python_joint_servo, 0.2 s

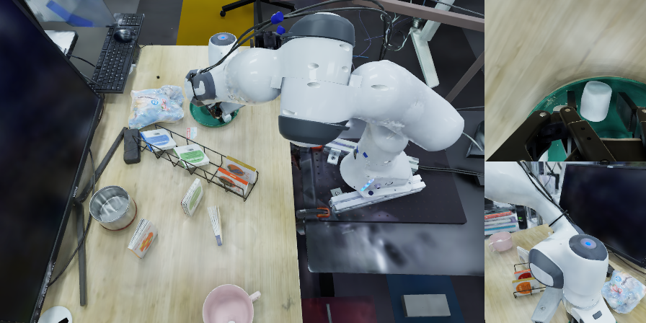R joints 37 49 -58 -130 71 138 -19, 448 -226 24, 1 0 -100, 82 57 1, 46. Camera 367 506 972, 2 -50 -87, -100 -3 0
arm.servo_j([0.646, 0.848, -1.007, -2.270, 1.231, 2.409, -0.324])
arm.gripper.move(0.046)

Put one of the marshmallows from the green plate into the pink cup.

arm.servo_j([0.636, 0.864, -1.002, -2.256, 1.230, 2.404, -0.322])
arm.gripper.move(0.047)
